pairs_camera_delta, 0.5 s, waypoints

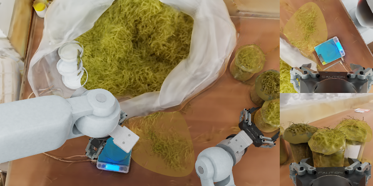R 414 84 1215, 72 -38 58, 59 77 -24, 96. L -85 127 1048, 0 29 96, -58 78 -24, 101. Camera 1250, 0 -29 -96

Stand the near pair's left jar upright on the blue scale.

R: position x=+19 y=-13 z=+4 rotation rx=+0.0 ry=+0.2 rz=-0.1 grip=-1
